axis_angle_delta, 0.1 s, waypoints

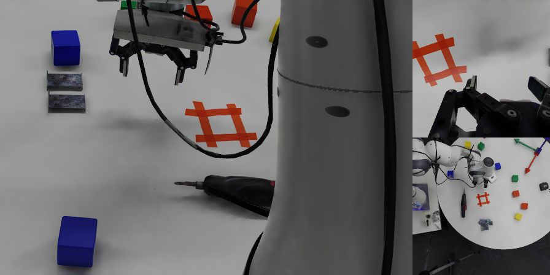R 606 34 68, -3 -3 -100, 25 97 -4, 84. Camera -121 205 701, 65 -27 -71, -19 -96 20

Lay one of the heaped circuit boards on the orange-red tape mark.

position: -0.9 -5.4 0.0; rotation: -0.04 -0.01 -1.00 7.1; gripper: 8.4
